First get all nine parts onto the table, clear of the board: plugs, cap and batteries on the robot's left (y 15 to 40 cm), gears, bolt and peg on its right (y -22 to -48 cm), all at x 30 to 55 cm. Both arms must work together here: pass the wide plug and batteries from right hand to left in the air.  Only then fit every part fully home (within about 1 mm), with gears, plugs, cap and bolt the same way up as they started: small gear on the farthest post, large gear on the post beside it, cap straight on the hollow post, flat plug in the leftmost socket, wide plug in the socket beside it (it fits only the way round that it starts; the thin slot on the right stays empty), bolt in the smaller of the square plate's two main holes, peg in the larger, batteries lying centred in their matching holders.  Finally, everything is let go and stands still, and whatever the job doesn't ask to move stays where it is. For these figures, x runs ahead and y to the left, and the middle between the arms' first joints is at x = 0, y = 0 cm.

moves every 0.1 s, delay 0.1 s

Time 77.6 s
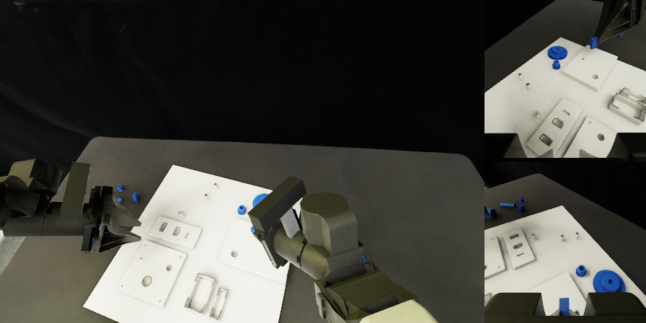C551 R502622299439550562571501570010 L448621301584551518524496403031

R489495495501483501491 L527491497503511505500
R489499493499482500491 L528493497503512506500
R488499492499480500491 L534493497503514506500
R490497494500484500491 L527495498503511505500
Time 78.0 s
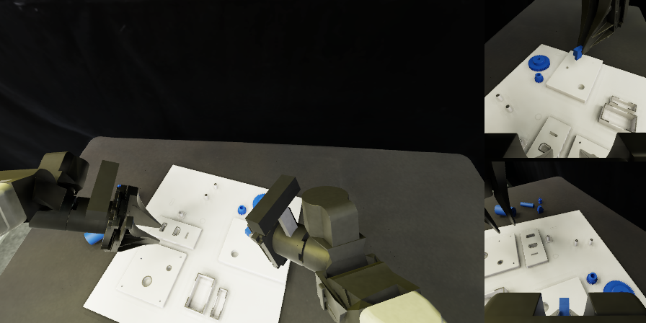C551 R500621298431549552560500580010 L459619299585552508510499401031

R490497493500484501491 L527498496501511505500
R489497493500482500491 L528499496501512505500
R488497493500481500491 L532498498502513506500
R491497494500485501491 L527497498502511505500
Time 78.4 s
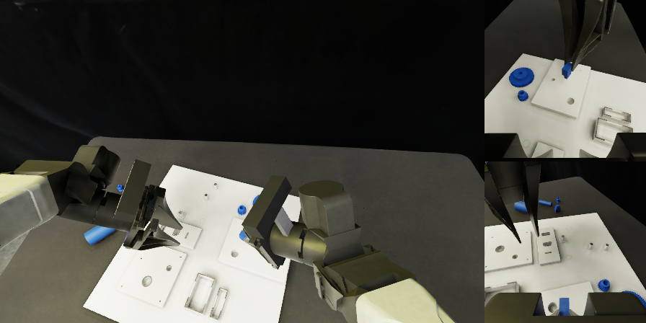C551 R497621296424549542548500588010 L470620297584554496497499400031

R492498493499486501491 L522496497502509505500
R492498493499487501491 L516497498502508504500
R492497495499487501491 L514497500502507504500
R493496495500489501491 L514498500502507504500
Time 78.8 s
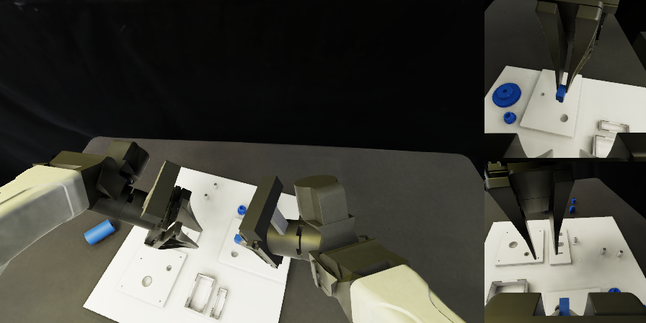C551 R495621294420550533538500592010 L478620295582555489487499401031

R493496495500490501491 L514498499502506504500
R494497496500492501491 L509497500502505504500
R495497497500492501491 L506497501502504503500
R495497498500493502491 L505497502502503503500
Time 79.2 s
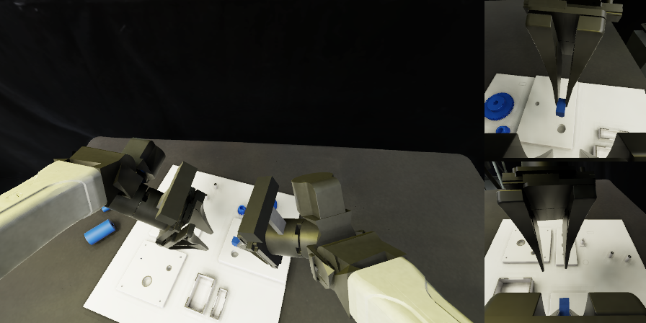C551 R494621293418550528533500594010 L482620294581556484481499402031

R494496498500493502491 L506497502502503503500
R494496498500493502491 L507497501502504503500
R495495499500494501491 L506497502503503503500
R495495500500495501491 L503497502503503503500
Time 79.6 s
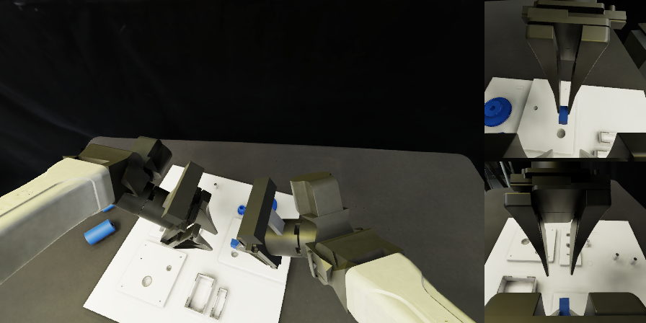C551 R493622292417550525529500596010 L485620294580557482479498402031

R496495500500496502491 L501497502502502503500
R496496500500496502491 L500497503502501503500
R496496500500497502491 L499497504503501502500
R497497500 L499497503503501502500
